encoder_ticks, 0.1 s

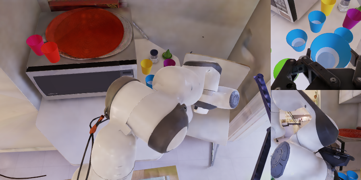R joints -34 19 -20 -122 68 123 47, 463 -377 188, 63 33 -70, 52 -85 8, 76. Camera -96 -73 1093, 54 -7 -84, -13 -99 0
1661,2259,1819,663,2817,3447,2579,76

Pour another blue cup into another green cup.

1646,2397,1841,743,2864,3442,2579,37
